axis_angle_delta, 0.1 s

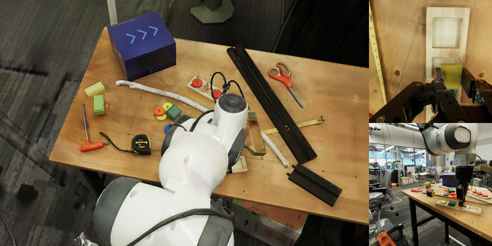R 435 -87 37, 0 0 -100, -95 -32 0, 26. Camera -102 -83 1188, 50 10 -86, 19 -98 -1

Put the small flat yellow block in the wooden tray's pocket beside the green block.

position: 0.4 -0.1 -0.9; rotation: 0.27 0.42 -0.87 0.3; gripper: 0.0
